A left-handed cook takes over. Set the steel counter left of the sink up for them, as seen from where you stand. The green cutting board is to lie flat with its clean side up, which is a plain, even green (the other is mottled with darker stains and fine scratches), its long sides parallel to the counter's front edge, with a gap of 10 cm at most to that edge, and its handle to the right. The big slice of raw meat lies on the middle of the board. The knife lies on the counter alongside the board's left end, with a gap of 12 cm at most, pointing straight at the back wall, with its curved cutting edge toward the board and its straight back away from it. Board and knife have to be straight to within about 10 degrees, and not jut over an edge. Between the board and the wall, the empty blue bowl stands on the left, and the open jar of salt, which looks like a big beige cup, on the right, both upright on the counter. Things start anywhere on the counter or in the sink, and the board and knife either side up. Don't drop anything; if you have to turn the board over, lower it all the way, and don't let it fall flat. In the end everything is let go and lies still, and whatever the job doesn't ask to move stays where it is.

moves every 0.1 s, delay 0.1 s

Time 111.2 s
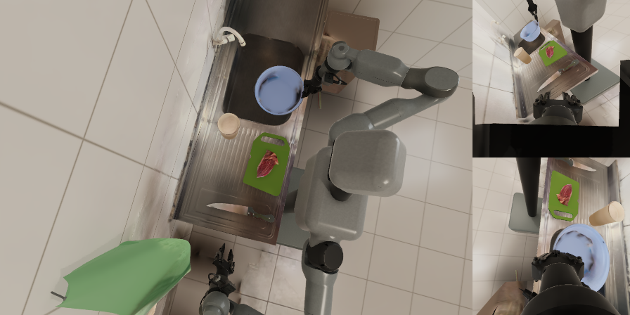C579 R579835379476595481403477504003e675729354 L497827211515576563569538438043e564761125

R446488427501449498498e447508571
R456490422501449499498e442516568
R466492423501452502498e440523560
R476493429500457504498e444527549
R485493441499464504498e450527538
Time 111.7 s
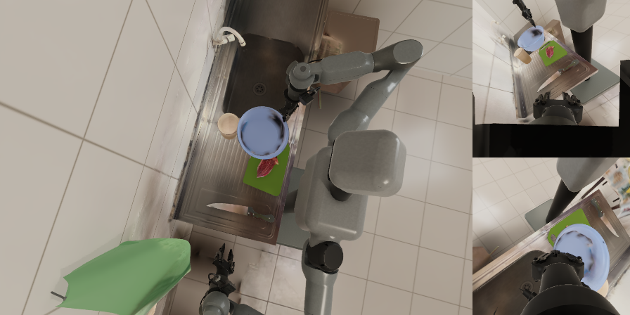C579 R560829346497596474431479430003e651734384 L497827211515576563569538438043e564761125

R490494455499473504498e460524527
R494497472499484503498e475517515
R498499487500493502498e489508507
R500500496
hold
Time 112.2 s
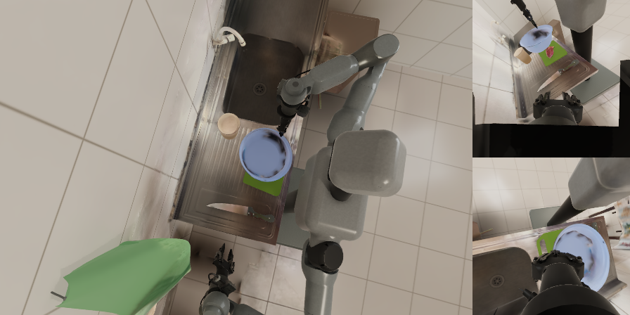C579 R557827331502596473458476412003e637743394 L497827211515576563569538438043e564761125

hold
hold
R495501499499501500498e495505503
R483503493495505500498e487515508
R466506487491509500498e473528513
R452509479488512499498e458537517
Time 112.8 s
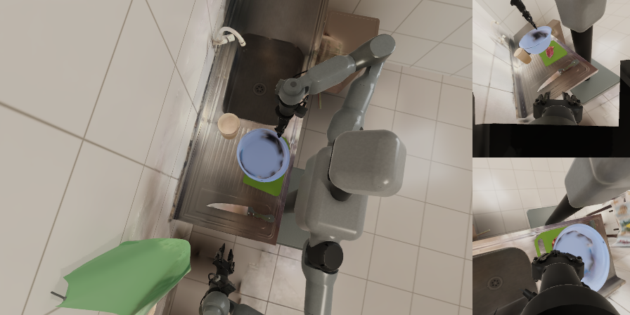C579 R552828329500595469454473416003e633746396 L497827211515576563569538438043e564761125

R442513473487513498498e444540517
R438518468489513496498e431537513
R437523468493511494498e421529508
R440526468498509493498e417518502
R446526474503508494498e420507496
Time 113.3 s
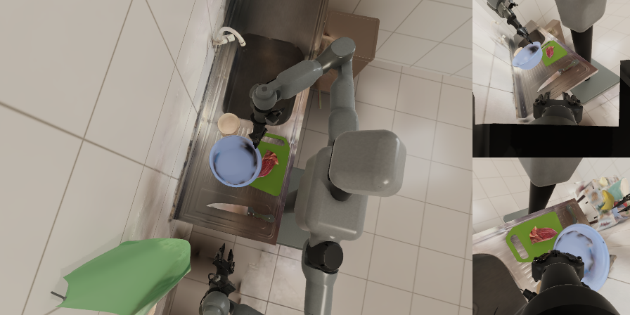C579 R524836316497589455432465435003e605762401 L497827211515576563569538438043e564761125

R454523480506506496498e431498491
R465519488506504497498e446494490
R478512493505502499498e466494492
R489505497e485497496
R496501499
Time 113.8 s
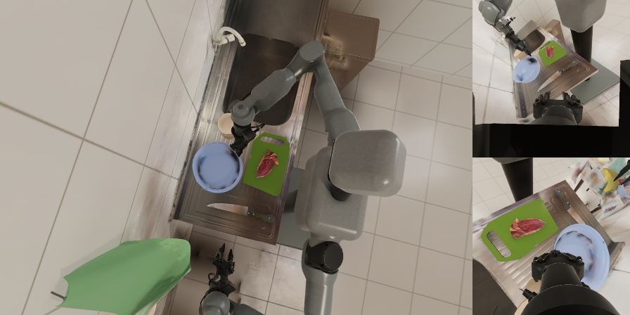C579 R507846310499593463425474439003e579762399 L497827211515576563569538438043e564761125

R498500501
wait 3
R499502501
R499504501
R500505500
R501506500
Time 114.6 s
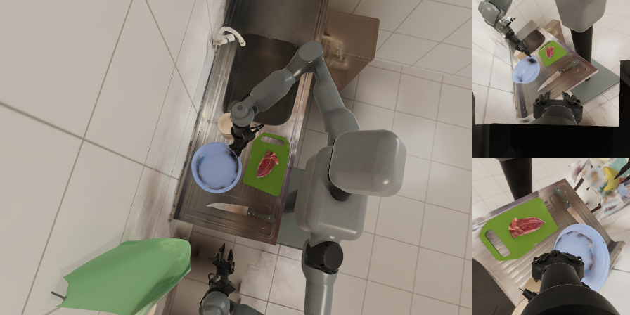C579 R506847310498593463425474440003e578762399 L497827211515576563569538438043e564761125

R501506499
R500506500e497495499
R500506499e497495499
R500504500
R500502500
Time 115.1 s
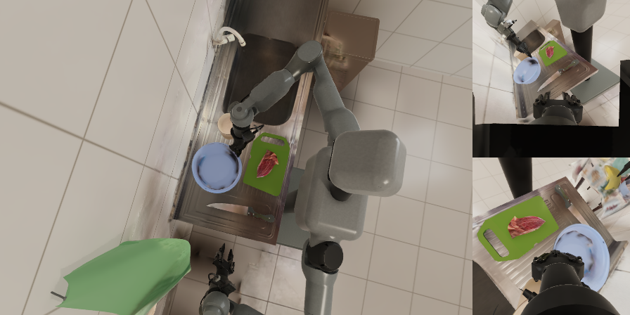C579 R506849310498593463425475440003e577761398 L497827211515576563569538438043e564761125

R500502500
R500503500
R501504500
R501504499
R501503499
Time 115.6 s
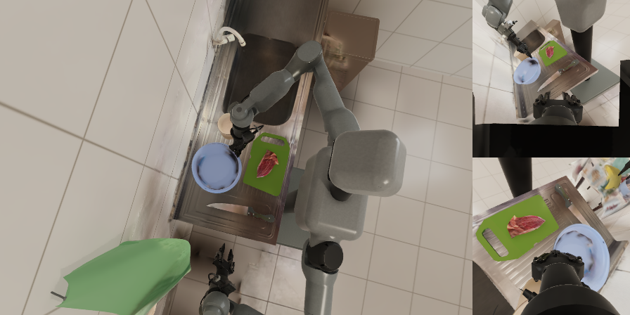C579 R505850310498593463425474440003e577761398 L497827211515576563569538438043e564761125

R500500500
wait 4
R500500500500500500540
R500500500500500500540
R500500500500500500535
R500500500500500500516
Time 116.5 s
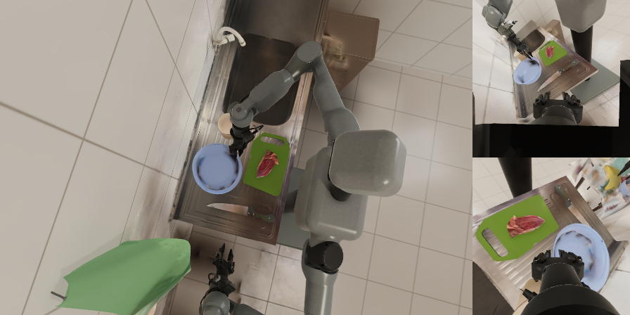C579 R505850310498593463425474439035e577761398 L497827211515576563569538438043e564761125

R500500500500500500505
R500500500
R500500500
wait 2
R500486500
R501472500
R506464508
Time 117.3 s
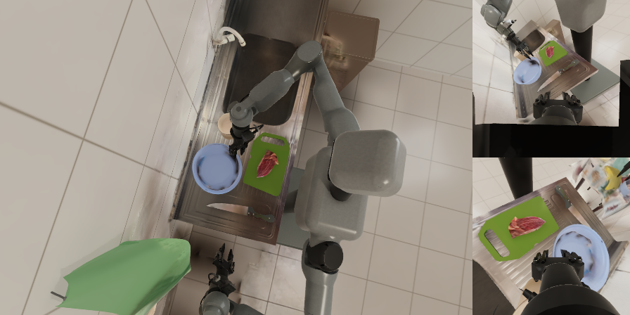C579 R506847310499593463424475439045e578760399 L497827211515576563569538438043e564761125

R514464517
R520467525
R522469527
R524471528e543488506
R524471528e543490504
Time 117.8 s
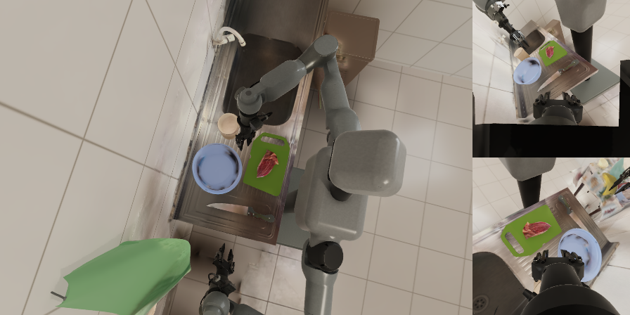C579 R515831319499593463425475439045e590756401 L497827211515576563569538438043e564761125

R513482519
R503493507
hold
hold
hold
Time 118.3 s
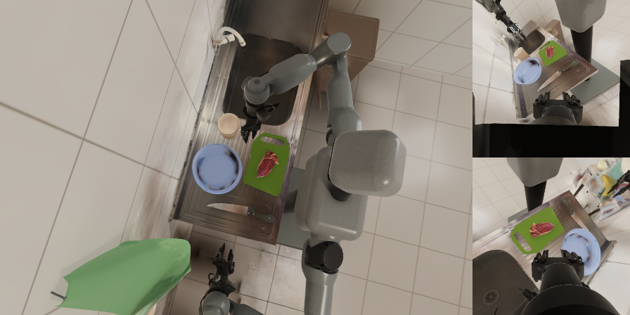C579 R519825325498593463425474440045e599754402 L497827211515576563569538438043e564761125

hold
hold
hold
hold
hold
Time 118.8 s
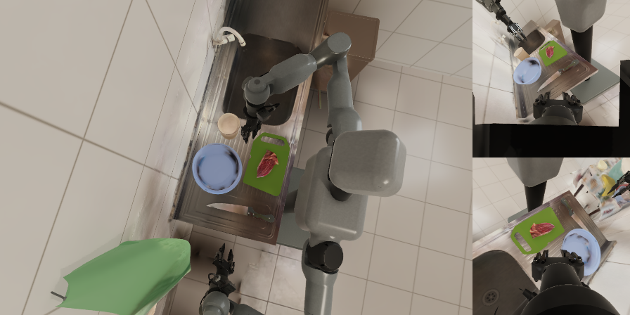C579 R519825325498593463425474439045e600754402 L497827211515576563569538438043e564761125

hold
hold
hold
hold
hold
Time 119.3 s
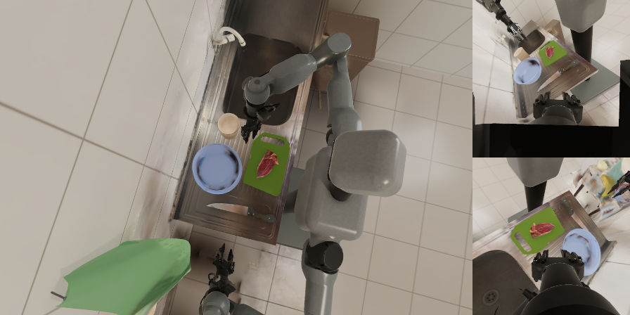C579 R519825325498593463425474439045e600754402 L497827211515576563569538438043e564761125

done
